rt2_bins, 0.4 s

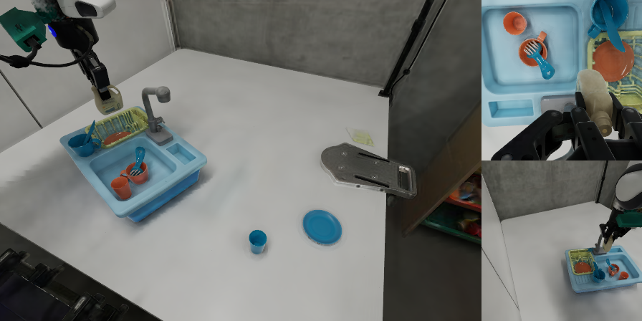R 559 148 274, 4 5 -100, 39 92 6, 28. Camera 213 -364 567, 65 28 -71, 40 -92 1

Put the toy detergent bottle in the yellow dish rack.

0 154 173 102 128 128 135 254
